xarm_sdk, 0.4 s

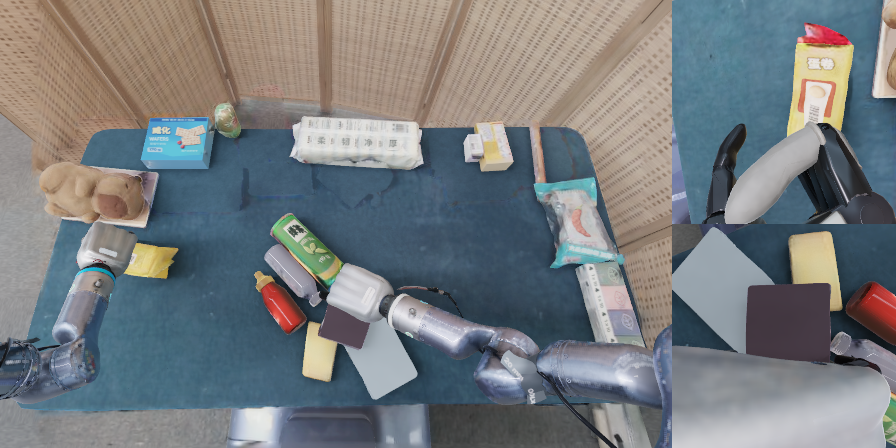R 334 -40 136, -27 1 -96, 26 96 -6, 88, tips -33 81 128, -50 156 132, -43 84 83, -61 79 76, -73 80 61. L 400 451 137, -16 26 -95, 98 -3 -17, 83, tips 20 81 132, 32 153 141, 29 76 82, 46 81 73, 59 83 56. Camera 226 -9 858, 36 1 -93, 3 -100 0
right.set_servo_cartesian([333.6, -39.8, 136.0, -176.5, -15.1, 163.8])
right.set_gripper_position(774)
right.move_thumb(-33.1, 81.4, 128.2)
right.move_index(-49.9, 156.3, 131.6)
right.move_middle(-43.1, 84.2, 82.6)
right.move_ring(-60.6, 79.2, 76.5)
right.move_little(-72.6, 80.2, 60.9)
left.set_servo_cartesian([399.7, 451.1, 137.1, -169.8, -14.6, 85.4])
left.set_gripper_position(709)
left.move_thumb(19.7, 81.4, 132.4)
left.move_index(31.6, 153.0, 141.5)
left.move_middle(28.6, 75.9, 81.9)
left.move_ring(46.0, 81.4, 72.8)
left.move_little(59.2, 82.8, 56.0)

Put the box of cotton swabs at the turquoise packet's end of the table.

right.set_servo_cartesian([333.5, -39.5, 126.6, -176.4, -14.9, 163.5])
right.set_gripper_position(850)
left.set_servo_cartesian([399.7, 451.0, 137.1, -169.7, -14.5, 85.4])
left.set_gripper_position(754)
left.move_thumb(19.6, 81.8, 132.1)
left.move_index(31.7, 152.5, 141.5)
